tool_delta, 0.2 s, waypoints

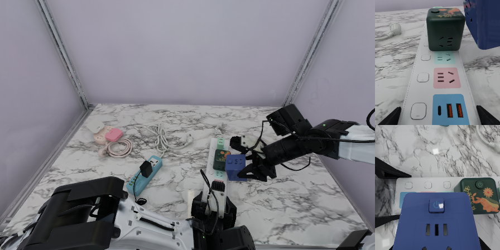R 176 444 326, -62 77 16, 22 -3 97, 60. L 96 547 277, 20 32 93, 98 0 -21, 78. Camera 575, 1 65 76, 100 -2 0

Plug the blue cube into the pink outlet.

R533497518502532497459 L471493502499493506459
